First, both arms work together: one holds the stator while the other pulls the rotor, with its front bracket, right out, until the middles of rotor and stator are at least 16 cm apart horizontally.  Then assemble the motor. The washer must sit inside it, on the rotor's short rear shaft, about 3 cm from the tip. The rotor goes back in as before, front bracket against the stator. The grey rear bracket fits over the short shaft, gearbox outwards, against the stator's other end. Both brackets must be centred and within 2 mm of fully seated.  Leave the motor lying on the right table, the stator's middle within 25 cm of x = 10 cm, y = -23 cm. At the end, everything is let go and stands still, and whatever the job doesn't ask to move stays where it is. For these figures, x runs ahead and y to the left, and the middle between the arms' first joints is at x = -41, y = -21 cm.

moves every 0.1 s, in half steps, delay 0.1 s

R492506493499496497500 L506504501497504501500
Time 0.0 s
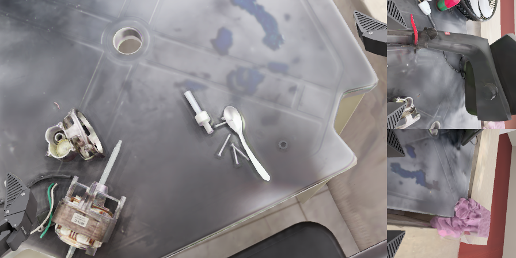C575 R556658344449558563577499564108e603645227 L425665280478561576596499529108e460647156

R483514489497492494500 L514510503495510502500
R468528476496482486500 L531518506488520500500
R455538466494474481500 L542526507484528500500e419494515
R449546461491470479500e562472541 L544522503484530500500e410488519
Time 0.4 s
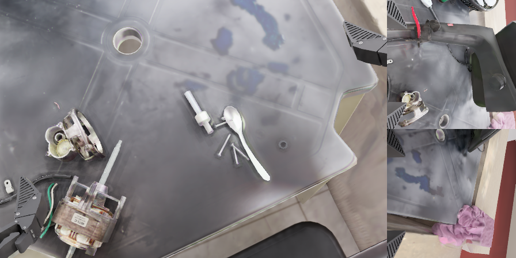C575 R551661341447562558571495570108e607644229 L430668280485565574598501519108e454647158

R449546461491470479500e558472552 L537522495480530503500
R463532471494480485500 L526514498487520502500
R463532468492478485500 L531506489487522502500
R458538464493474480500 L547512473482530499500e431474515
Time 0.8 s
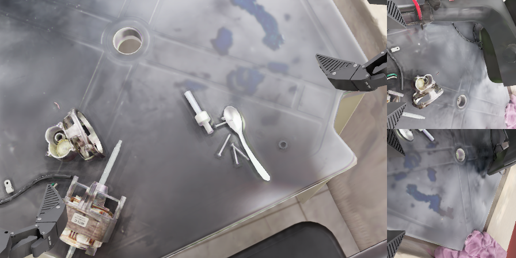C575 R542669334447572545557491582108e617639237 L437672279498574568600503500108e440645161

R471524477497482485500 L529504484490522501500e440472506
R476522478496482486500 L518510476491518504500
R474528472494478481500 L541518458486524501500
R477522479495482484500 L537516461486522501500
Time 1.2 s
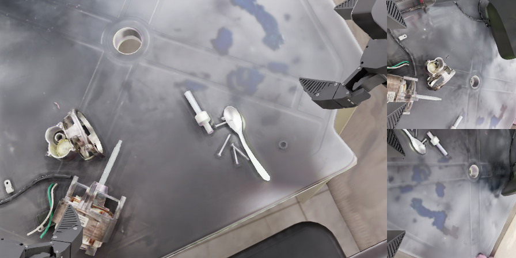C575 R537675328450580534543489589108e621636248 L444674274508579560599503483108e429639162

R477520479497482485500 L532522463488520500500e444448485
R477526471494478481500 L537530457488522500500e432428479
R480522473495480484500 L527538455486518501500
R484520471495480479500 L524530465488514500500
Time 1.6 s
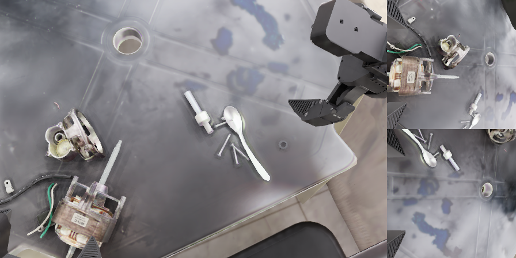C575 R533680323457587525529488595108e622633261 L452678266516584552595501468108e419630160

R486526458492478473500 L520524472493512501500
R487524457493470476500 L514514483496508500500e464456499
R495512479497486480500 L509506491e464460503
R500512479497490476500e475414630 L496504498
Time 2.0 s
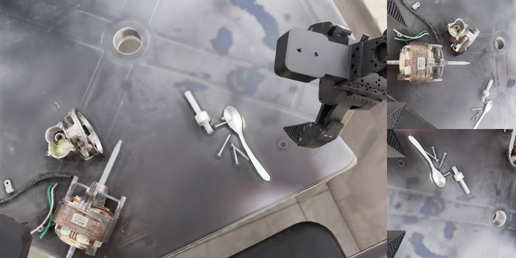C575 R530686314466593513512490599108e620627277 L455681262519586547592500462108e414623159

R503520470494486469500e450404646 L500504496
R506524460491482463500e429408646
R515518469494484465500e432422620 Le479474505
R520516479495488468500e435438594 Le476468507
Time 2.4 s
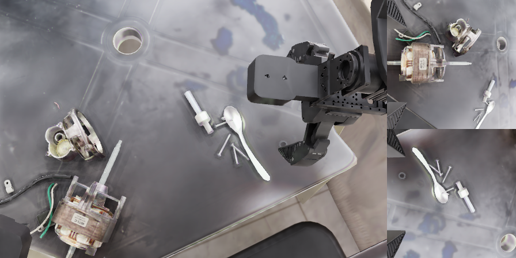C575 R529691307477597507503494600108e614618292 L455682262519586547592500462108e412621159

R517516489496490473500e445460563 L499504497
R504516493498492483500
R501514489497494489500
R502512488498496492500 Le483478507
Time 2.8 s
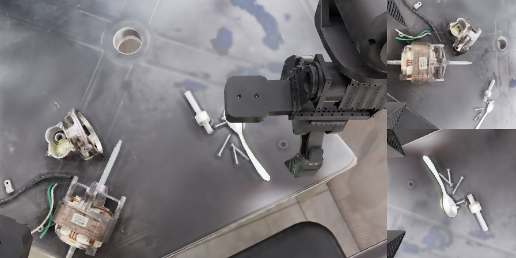C575 R531694303493600503496497600108e604612304 L455682262519587546592500462108e409618160

R502508492498496495500 Le483476507
R500508491498496495500e485484515
R501508494498496495500e483480518
R502508492498496495500
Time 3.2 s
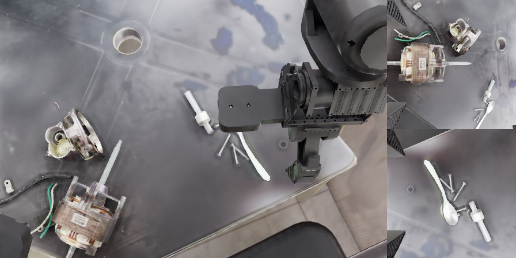C575 R532696301497600501493499600108e601610306 L455682262519587546592500462108e408616160

R501508494498498495500
R500504496
Re493488508
Re498486508
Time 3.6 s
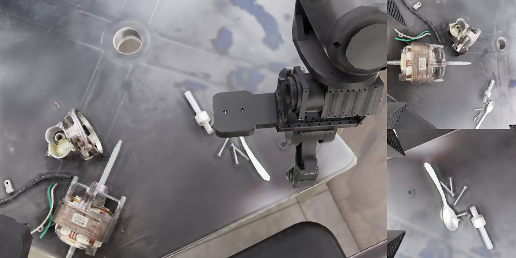C575 R532698300500600500492500600108e598610308 L455682262519586546592500462108e408615160

hold
hold
hold
hold
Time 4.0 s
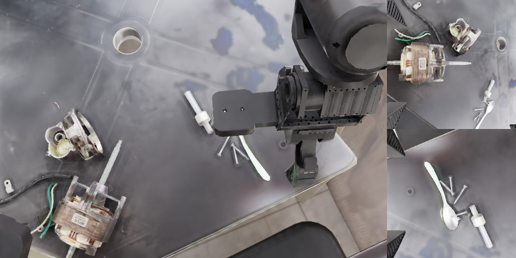C575 R532697301500600500492500600108e598608309 L455682262519586546592500462108e407615160

R501500498500500500460 L499508506
R498500499500500500460 L500518513
R498498499500500500460 L501532523
R499498497500500500460e497472514 L504538527
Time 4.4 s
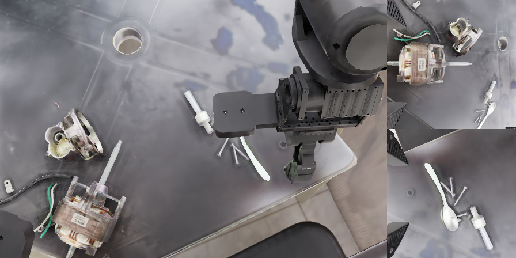C575 R532697300500600500492500600081e598608309 L455685263519587546592500462108e407616162

R498498499500500500460e496466516 L507530520
R504498505503498499462 L507522517500500500493
R502500501503500499475 L507520517500500500493
R501502498500500500488 L506520515500500500494
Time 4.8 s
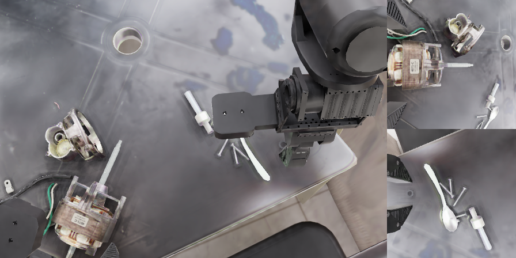C575 R532697300500600500491500600033e598604311 L456691267519587546592500462106e408621165

Re496472511 L503516511
Re494468515 L503508506
R503502506 L502506508
R502508501 L501508510
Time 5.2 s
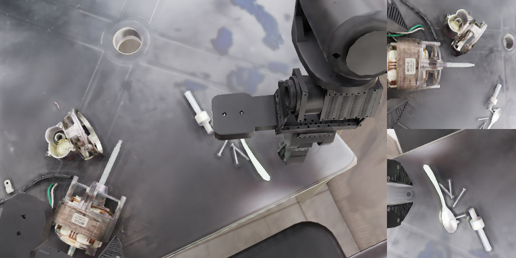C575 R532697300500600500491500600026e597600312 L457694268519587546592500462101e409624167

R501512498 L502510508
R499514497e493484508 L501504507
R501516498e491482509 L502498505
R503508504 L500496504
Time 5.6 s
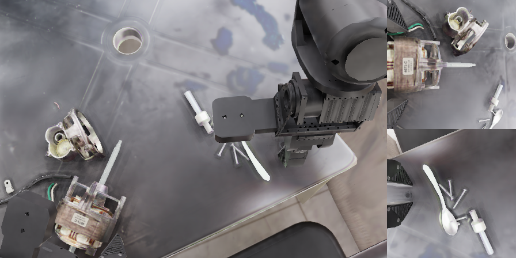C575 R532700299500600499492501600026e597600312 L457696269519587546592500462101e410625168

R501502503
hold
hold
hold
R497504501 L499498502500500500487
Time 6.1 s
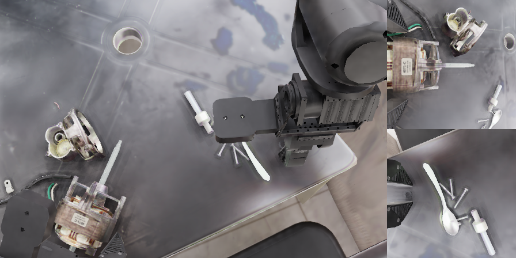C575 R532700299500600500491500600026e597599313 L457695269519587546592500462101e410625168

R497508501 L499500502500500500487
R499510502 L500500500501500498489
R500510500 L500500500500500500495
R501512498e493490505
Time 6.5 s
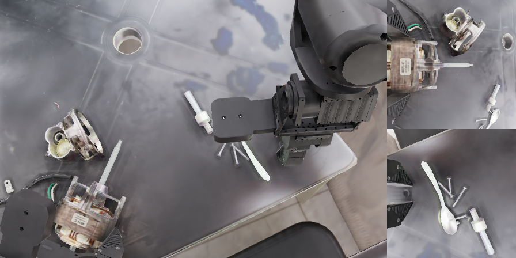C575 R531701300500600500491500600026e596599313 L457695270519587546592500462088e410625168

R501512498e492488507
R500500500
R500500500
hold
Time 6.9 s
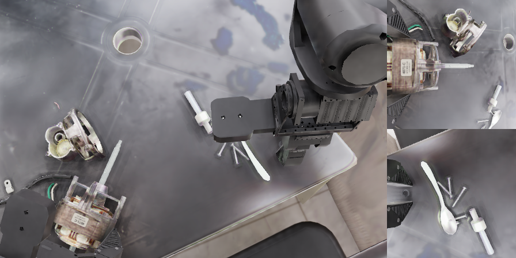C575 R531701300500600500491500600026e596599313 L457695270519587546593500462088e410625168

hold
R499498502502500501475 L500500500500500500460
R499498502500500500475 L500500500500500500460
R500500500500500500483 L500500500500500500460
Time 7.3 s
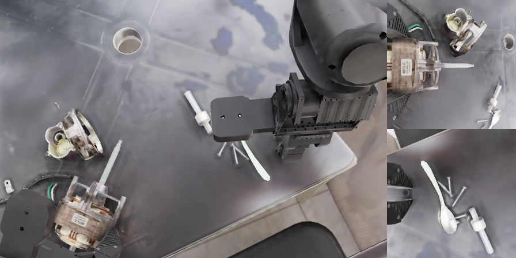C575 R531701300500600500491500600010e596599313 L457695270519587546592500462079e410625168

L500500500500500500460
L500500500500500500460
L500500500500500500460
hold
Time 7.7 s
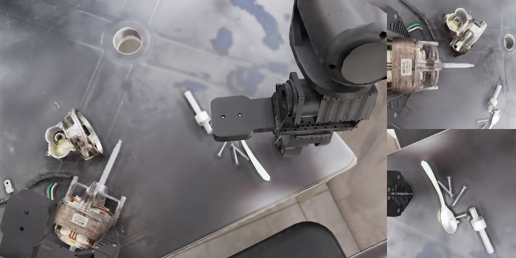C575 R531701300500600500491500600000e596599313 L457695270519587546592500462077e410625168

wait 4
R500500500500500500524
R500500500500500500524
R500500500500500500521
R500500500500500500508
hold
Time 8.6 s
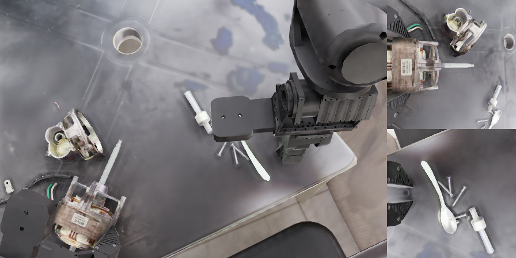C575 R531701300500600500491500600023e596599313 L457695270519587546592500462077e410625168

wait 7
R501502498
R503502495
R503504495
R503504495
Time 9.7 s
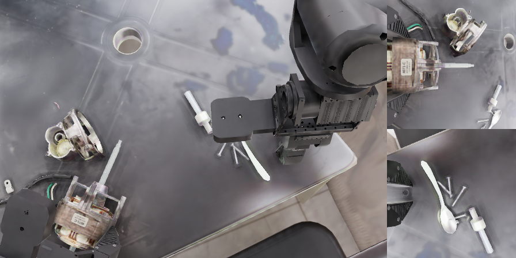C575 R531701300499600501491499600024e596599313 L457695270519587546592500462077e410625168

R504504497e497488505
R503504499e495486504
R501502503
R500504500
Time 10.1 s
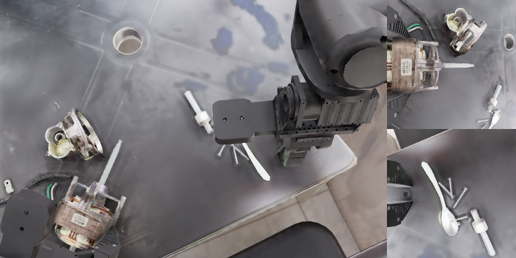C575 R532702299500600500491499600024e596597314 L457695270519587546592500462077e410625168

R500504500
R500504500
R500500500
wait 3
R500500500500500500477
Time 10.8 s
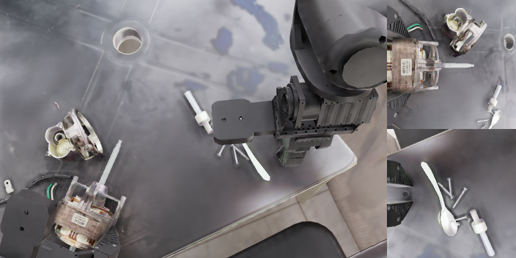C575 R532702299500600500491500600024e595597314 L457695270519587546592500462077e410625168

R500500500500500500477
R501502498500500500484
R501502498500500500489
R501502498500500500489
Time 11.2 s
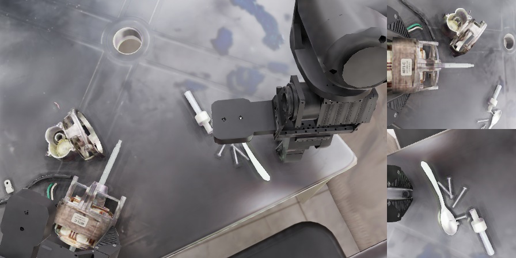C575 R531702300499600501491499600013e595597314 L457695270519587546592500462077e410625168

R501502498500500500489
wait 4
R501490498 L500494500
R501478498 L500490500
R492458507 L501480503
R482444513502502501490 L503472506502504501490
R455454523502506501490 L515468518504512500490
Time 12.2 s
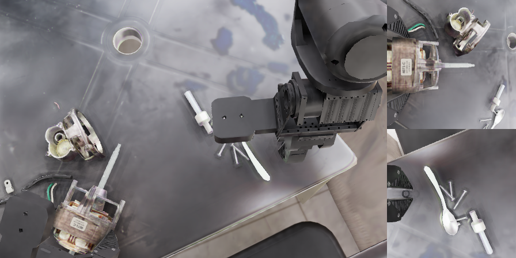C575 R531696299500600500492500600013e594595314 L457695268519588543592499462077e409625169

R436470529502508501490 L523468524506516501490
R450484525 L519478519504512500490
R451490523502504501490e454478514 L523484520503516499490
R441494525500508500490e442478514 L529486523504520500490e482494538
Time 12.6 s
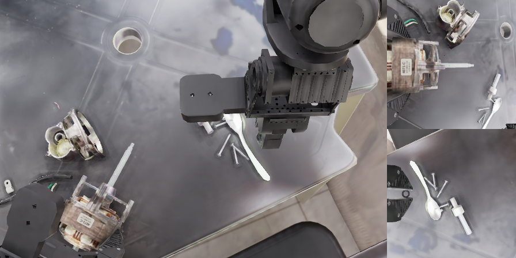C575 R522691302500600500496500600013e586592317 L460692269522588541588499453077e408625173

R436494529502506501490 L529486523504520500490e482492538
R437496527502508501490 L530488521504520500490
R432496524500508500490 L530488523504522500490
R437496523502508501490 L531488522503520499490
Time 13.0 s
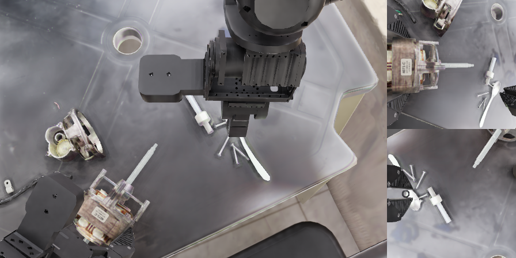C575 R510691307500600500501500600013e575590319 L465692271528588538581500441077e405624180

R435496515502508501490 L534486521503522499490
R429500509500510500490 L533486523503524499490
R433500507500510500490 L530486521503520499490
R436502504502510501490 L531488522504520500490
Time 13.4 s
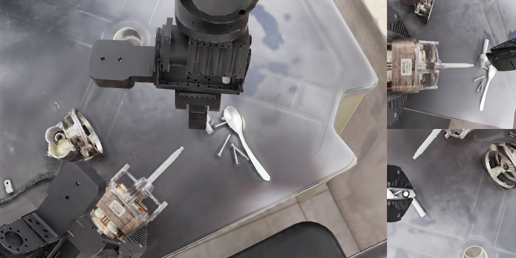C575 R496690309500600499507501600013e562590318 L471692273533589532571499430077e404625188

R432504499502510501490 L533488523504522500490
R438504493500510500490 L532488520504522497490
R446516495501508498490 L538486523504524497490
R449530497501508498490 L541488525504528500490
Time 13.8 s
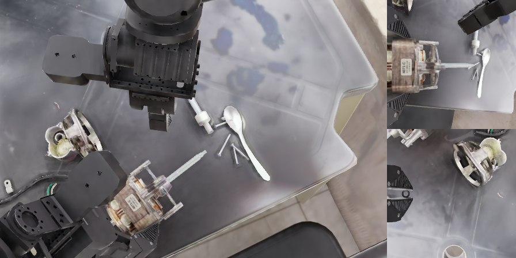C575 R484691309500600500514500599013e551591316 L476692275537589526560499420077e404624196

R466544495 L546486525504530500490
R488550498 L540488522503528499490
R503542499 L526496519503518499490
R504530497 L515500518504510500490
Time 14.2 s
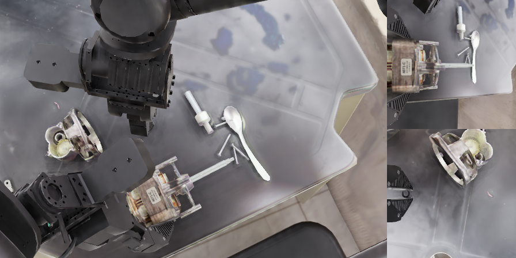C575 R478698308500600500517500599013e544594312 L483692277541589519545498411077e404624205

R500516500500502500514e503520495 L509500512
R500506500500502500513e504518497 L509496509
R503486499498498504510 L509492509
R506470506499494506500 L509490509
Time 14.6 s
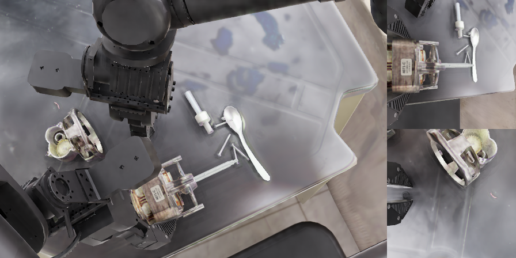C575 R478701308500600500517500598022e545597312 L484694278540590518543499410077e404624207

R518450505500486513500 L507490508
R524434502498482520500 L507488508
R520452502499488515500 L509488509
R527464492499486518500 L507490508
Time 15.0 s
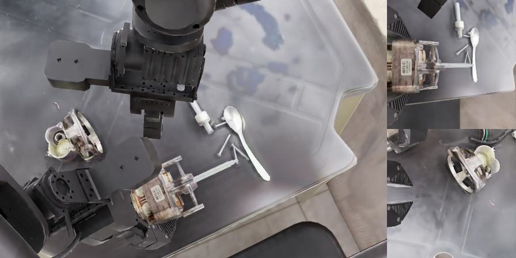C575 R482692308491600498508503600023e556594316 L484694278541590518542499409077e404624207

R543466476497478521500 L507490508
R542474482499486515500 L503492506
R541480475498486517507e588510498 L502496505
R548480467496480523507 L501498503
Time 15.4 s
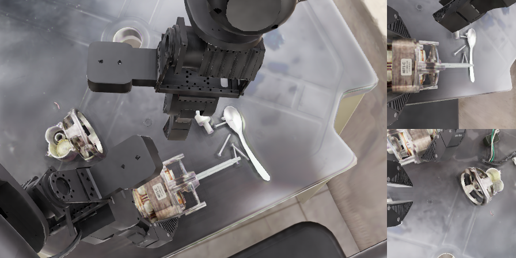C575 R489686304479598495496504600024e573592318 L485693279541589519542500409077e404624208

R547486473498484517506
R546484470498484517505
R549480465497480521500
R550486475499484515500
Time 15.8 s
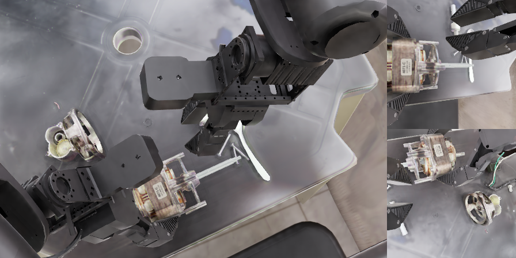C575 R497682298467594489482505598031e592593316 L485692279541589519542500409077e404624208

R542492473497486514500
R535492473498484517500
R538496475497486514500
R527498480497492510500
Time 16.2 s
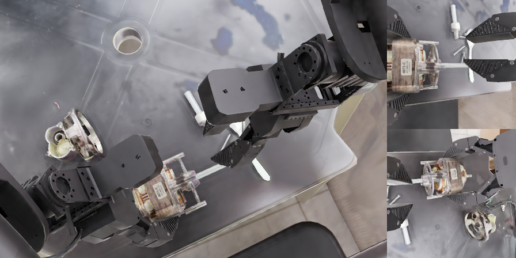C575 R505679293456588483469503595032e609591309 L485692279541589519542500409077e404624208

R515508485499492511500
R504514484499488511500
R507518483497490510500
R504514489498492508500
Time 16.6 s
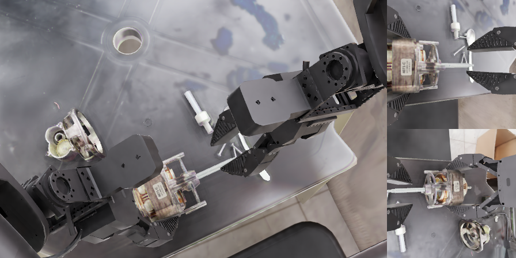C575 R506681290451585479463501593032e616591305 L485692279541589519542500409077e404624208

R506514494498494504500
R498512495500496504500
R495514497500496504500e504514493
R497514496
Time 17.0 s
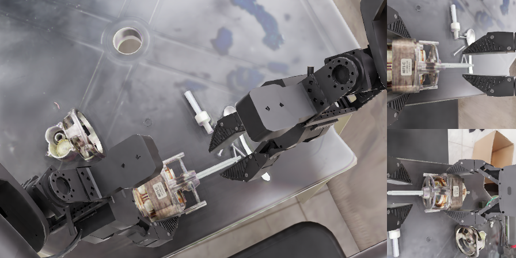C575 R506683289449583476459500591032e617592303 L485692279541589519542500409077e404624208

R498506499
hold
hold
hold
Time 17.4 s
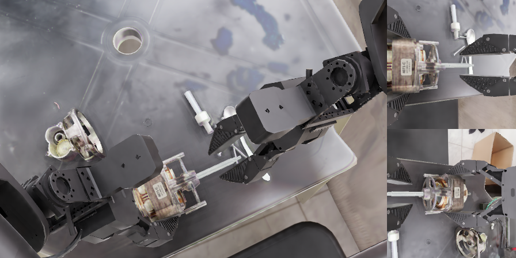C575 R506684288449582476458501591032e617594303 L485692279541589519542500409077e404624208

hold
R492512498
R489522496
R489524492
R497516494
R497512494499500502492
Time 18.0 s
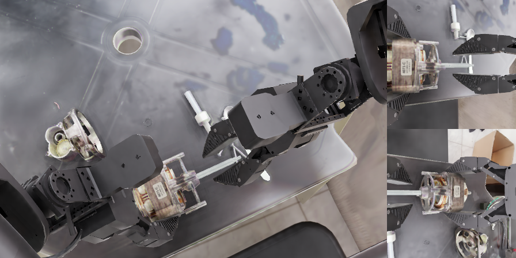C575 R504687288449582476458500591032e615596304 L485692279541589519542500409077e404624208

R495512497500500500492
R496516495500500500494
R494514494
R497516494
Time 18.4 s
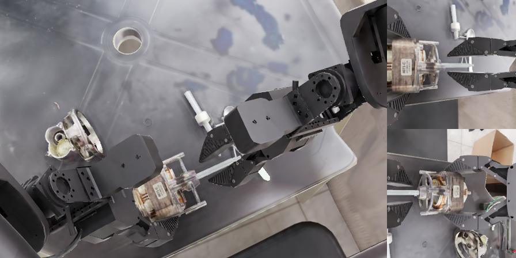C575 R502689287448582476458499591026e614597304 L485692279541589519542500409077e404624208

R496514495
R499508497
R501504498500500500475
R501502498500500500475
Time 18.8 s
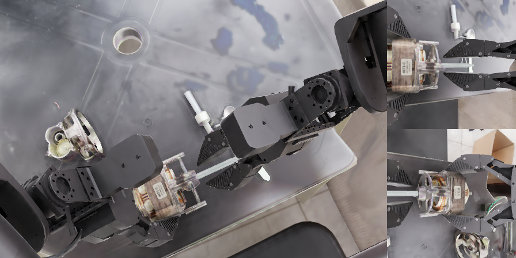C575 R502691287448582476458500591022e613598305 L485692279541589519542500409077e404624208

R501502498499500497483
R501502498499500497493
R503502499500500500493
R503502499500500500493
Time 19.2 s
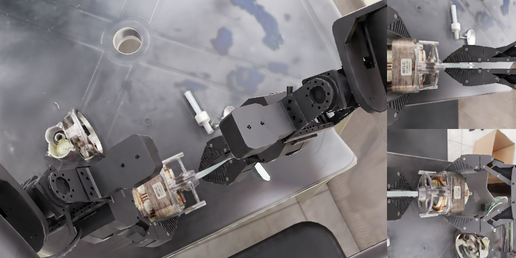C575 R502691286448582476458500591009e612598305 L485692279541589519542500409077e404624208

hold
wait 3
R505500503
R511500506
R522500510
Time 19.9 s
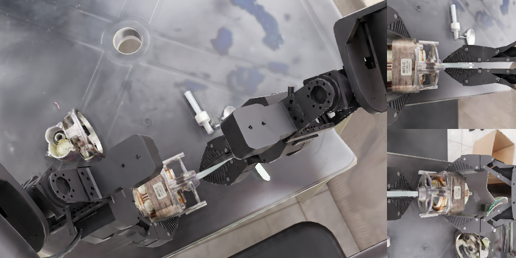C575 R502691286448582476458500591009e613598305 L485692279542589519542500409077e404624208

R531502515
R539504521 L493502501
R537500520 L495502502
R546498525 L496502500
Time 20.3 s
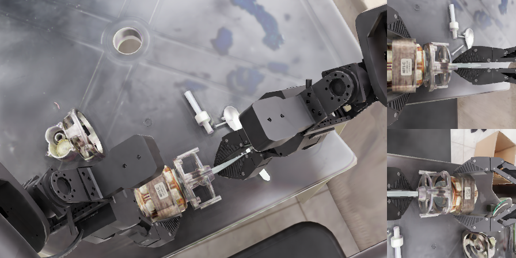C575 R508691289448582476458500591009e618596302 L485692279542589519542500409077e404624208

R553494529
R559490530
R559482534500500504493
R542482527
